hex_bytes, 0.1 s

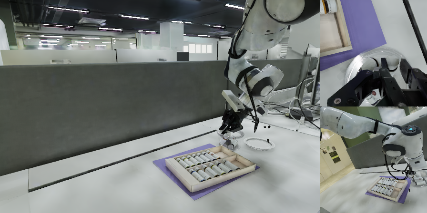R 293 326 833, -47 84 29, -12 -38 92, 21. Camera 404, -1 23 97, 100 2 0

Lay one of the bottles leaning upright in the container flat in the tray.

87082A718800800800FFF
